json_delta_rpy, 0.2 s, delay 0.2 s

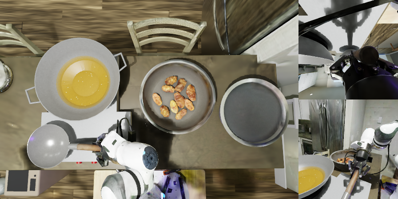R 321 234 192, -1 72 -69, -100 1 2, 31. Camera 454 -13 1011, 10 1 -99, -1 -100 -1

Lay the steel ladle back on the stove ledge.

{"arm": {"position": {"x": -0.1, "y": -0.5, "z": -6.2}, "grip": 0.00}}
